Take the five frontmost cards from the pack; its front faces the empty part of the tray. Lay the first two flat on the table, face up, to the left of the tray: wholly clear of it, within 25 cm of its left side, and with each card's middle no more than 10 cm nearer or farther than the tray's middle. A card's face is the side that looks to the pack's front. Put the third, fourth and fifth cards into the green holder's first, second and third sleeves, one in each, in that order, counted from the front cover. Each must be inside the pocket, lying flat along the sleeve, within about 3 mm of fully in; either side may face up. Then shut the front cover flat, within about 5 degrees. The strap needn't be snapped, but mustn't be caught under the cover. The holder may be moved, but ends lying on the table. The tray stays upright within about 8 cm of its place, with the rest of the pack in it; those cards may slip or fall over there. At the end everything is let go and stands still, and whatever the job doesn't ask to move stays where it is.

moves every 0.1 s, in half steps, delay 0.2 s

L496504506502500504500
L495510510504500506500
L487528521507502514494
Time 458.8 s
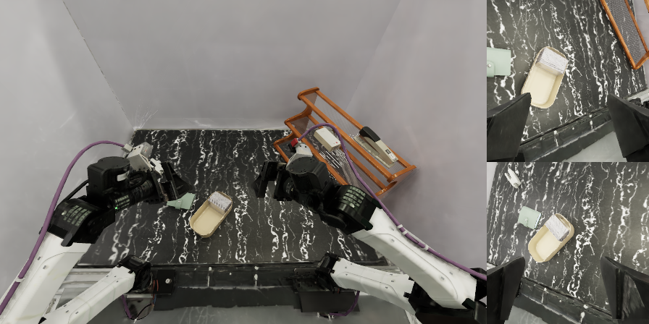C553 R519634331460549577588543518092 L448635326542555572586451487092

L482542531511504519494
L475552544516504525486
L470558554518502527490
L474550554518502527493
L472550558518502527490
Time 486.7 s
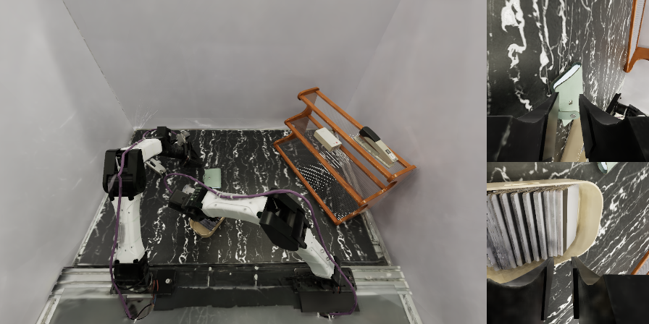C553 R473688339505581558548447570021 L448695394577560523562421499022

R463448517510502521500 L495514454470498506500
R463442519510504525500 L497506464476500504500
R461442519510504527500 L498502470482500501500
R461444519508504530500 L500498476486500499500
R461444517508504528500 L501496484490500499500
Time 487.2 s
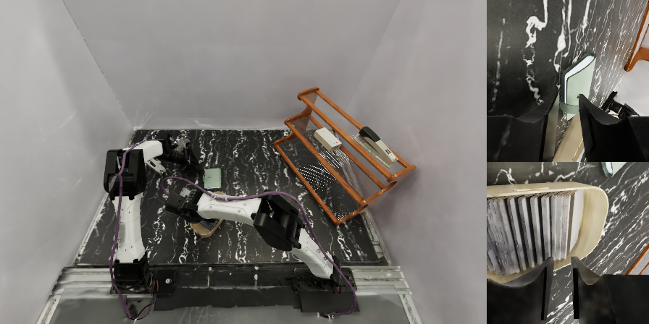C553 R472689339508580559544444570021 L447699389574565516564424511022

R463446517508504528500 L501496490
R469454514508502524500 L502496496
R481466509505502520500 L500496500
R490472507503502514500 L500496504
R494480504501502510500 L500496506
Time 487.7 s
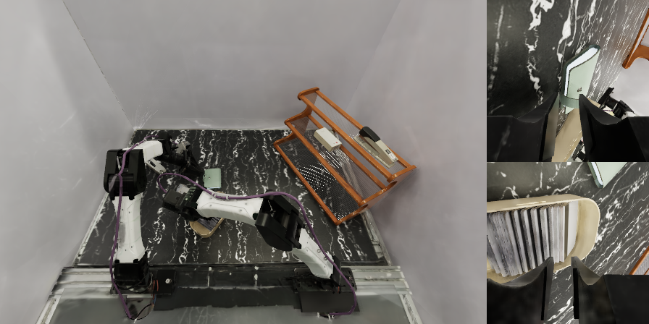C553 R469686341503579561548445569021 L447699386574566512564425516022

R500494500 L502496506
R502508496 L502496506
R504512496 L500496506
R504512496 L500496506
R504512498 L500496506
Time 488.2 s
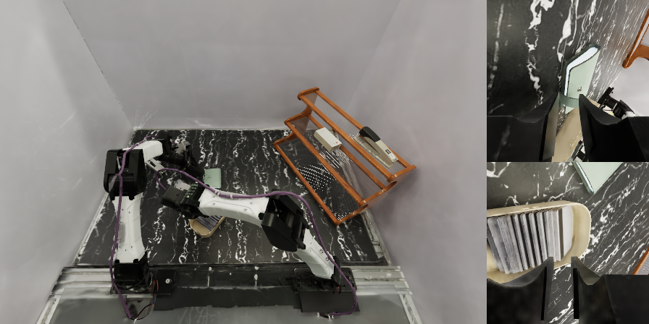C553 R467681341498578563552447567021 L447699386574566512564425516022

R504512498 L502496504
R504510498 L500496506
R504510498 L500496504
R504510500 L500496504
R504510500
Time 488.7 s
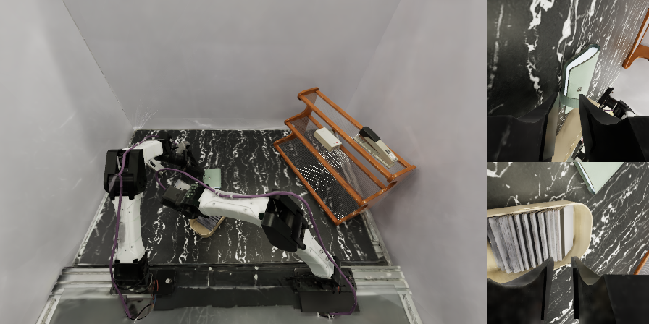C553 R467681341497578562552448568021 L447699386574566512564425515022

R504508500
R504508500 L504502500500510500500
R504508500 L506504500500520498500
R504508500 L506506504500522498500
R504508500 L510512493498522498500
R502506500 L511512485494518498500
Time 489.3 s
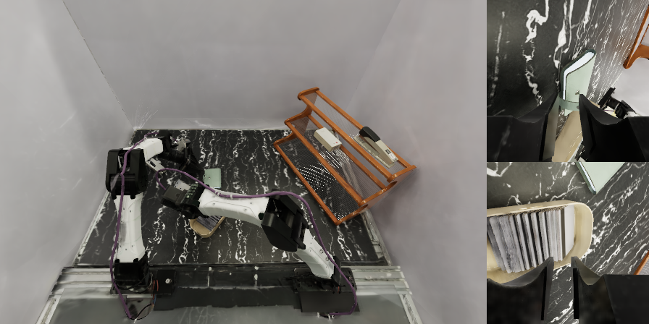C553 R467681341498579562552448568021 L447698389574566512565425511022

R502504500 L513508483494516498500
R502504500 L517506487496512496500
R502504500 L521506485496508496500
R502504500 L521506485496506496500
R502504500 L517506485496506498500
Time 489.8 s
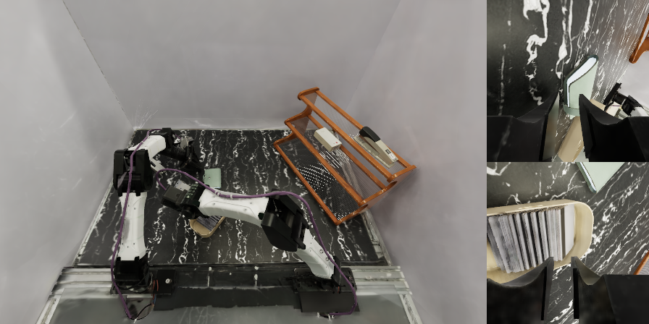C553 R467682341498579562552448568021 L448700392575566508566425506022

R502504500 L513506485496504498500
L509506485496504498500
L507506485494504498500
L507506485494504498500
L507506487496504498500
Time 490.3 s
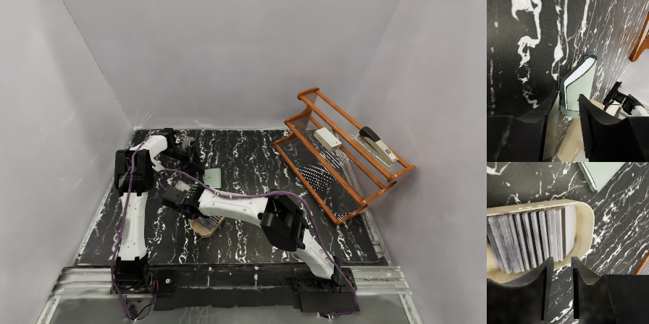C553 R467682341498579562551448568021 L449700391575566507566425505022

L507504489
L504500494
L502500496
hold
hold
hold
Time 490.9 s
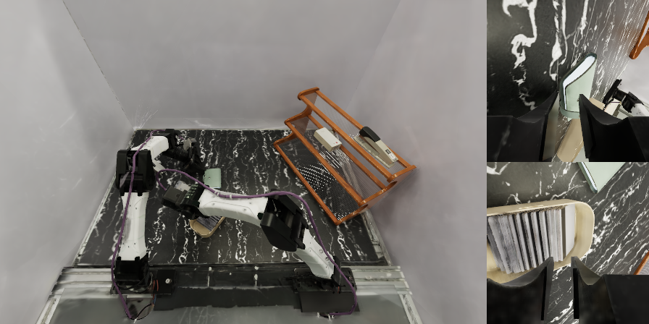C553 R467682341498579562551448568021 L450700390576565505565424505022

hold
L504502500
L508502501
L512500499498498500500
L516500499
L514494499
L510488497496498500500
L508480501
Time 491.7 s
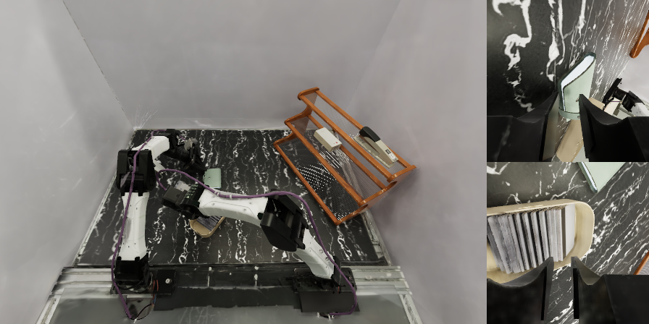C553 R467682341498579562551448568021 L452700389576565504565424504022

L506474504500496500500
L508464503502492500504
L512456503506490500500
L510458503506492500500
L509452509510494499500
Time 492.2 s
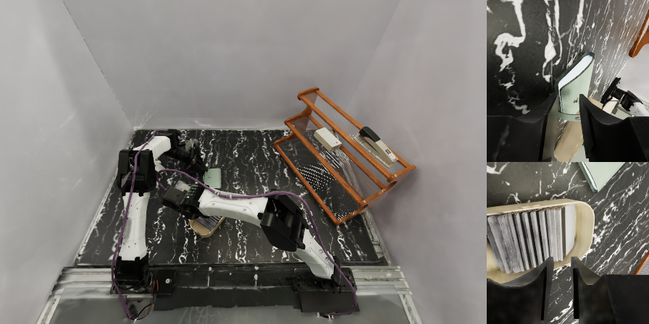C553 R467682341498579562551448568021 L453701388576565502565424506024

L505450520514496501500
L501454518512496501500
L501456516512496501500
L501456516512496501500
L501458516510496501500
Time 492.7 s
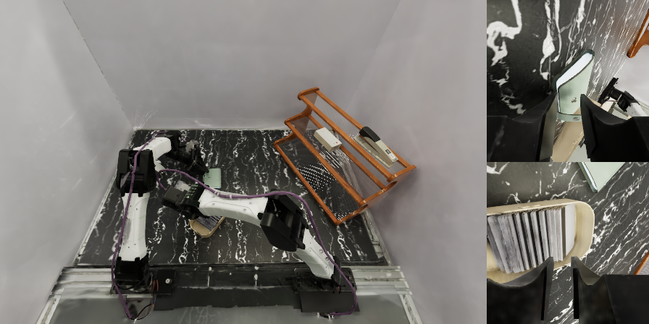C553 R467682341498579562551448568021 L454700387576565502565424508026

L501472510508496501500
L500494504
L500510500
L500518496
L498516496
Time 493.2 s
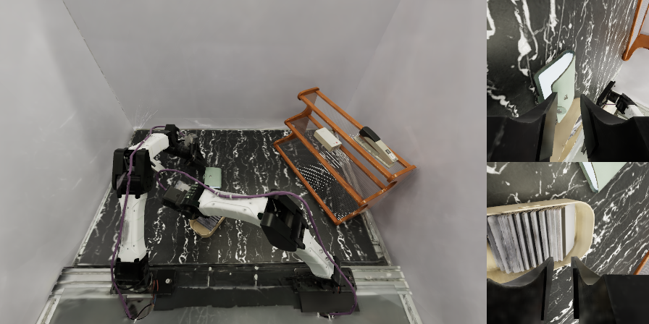C553 R467682341498579562551448568021 L454693390576564508564423505026

L498516496
L496516496
L496514498
L498512498
L498510500
